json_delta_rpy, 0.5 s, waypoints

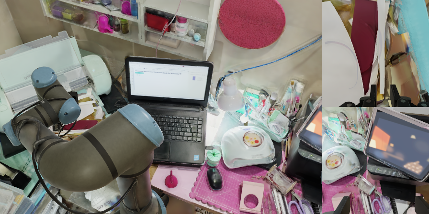R 377 -339 422, 47 0 -88, -2 -100 -1, 87. L 384 616 164, 7 10 -99, -89 -45 -10, 22. Camera -229 50 1174, 62 16 -77, 24 -97 0

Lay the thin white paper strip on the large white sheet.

{"left": {"position": {"x": 3.9, "y": 4.4, "z": -55.3}, "rotation": {"roll": -0.1, "pitch": 0.0, "yaw": -0.1}}}
